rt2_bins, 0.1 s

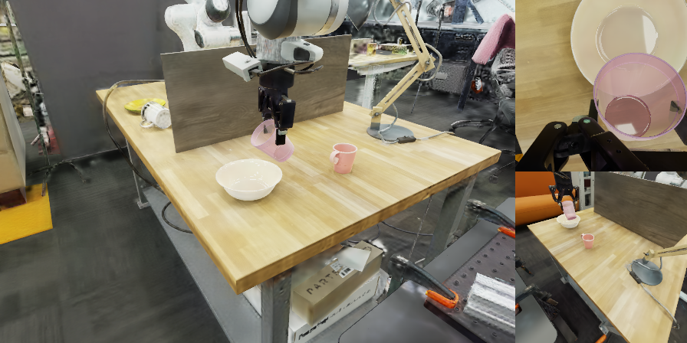R 554 129 139, 2 6 -100, 97 -25 0, 68. Camera 13 547 421, 72 -50 -48, -58 -82 -2

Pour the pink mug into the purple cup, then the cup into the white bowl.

0 129 129 126 115 131 133 171
